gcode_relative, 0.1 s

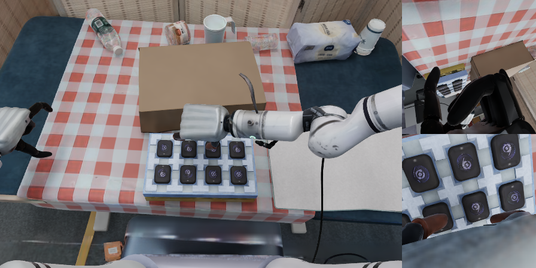R 343 15 115, -2 15 -99, 26 96 14, 54, tips -6 86 133, -13 129 157, -17 76 90, -33 82 79, -47 83 64. L 353 380 132, 31 -66 -68, 94 9 34, 98, tips 32 70 140, 41 157 143, 33 86 79, 49 84 69, 60 88 52. Camera 13 15 723, 50 -2 -87, 0 -100 2

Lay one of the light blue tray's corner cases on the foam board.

T1 G91 G1 X0.2 Y12.8 Z-2.1 A-1.5 B-0.1 C2.2 S50.7
